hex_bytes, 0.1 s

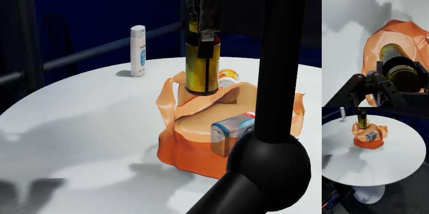R 60 186 659, 0 100 1, -7 -1 100, 51. Camera 385, 0 39 92, 100 0 0

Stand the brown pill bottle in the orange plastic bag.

8018038048048077FDE22
